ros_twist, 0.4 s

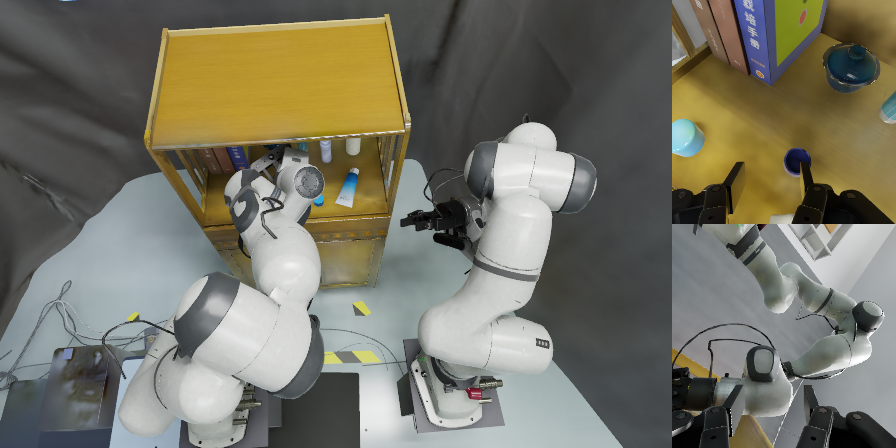R 325 -234 139, -34 87 36, -58 -50 65, 53. L 514 128 87, 53 32 -78, 56 -83 5, 50. Camera -138 -15 1081, 46 -2 -89, -8 -100 -2

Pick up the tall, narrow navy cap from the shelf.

right_twist: {linear: {x: 0.000, y: 0.000, z: 0.000}, angular: {x: 0.00, y: 0.00, z: 0.00}}
right_gripper: {position: 0.053}
left_twist: {linear: {x: 0.049, y: -0.022, z: -0.093}, angular: {x: 0.03, y: 0.23, z: -0.41}}
left_gripper: {position: 0.050}
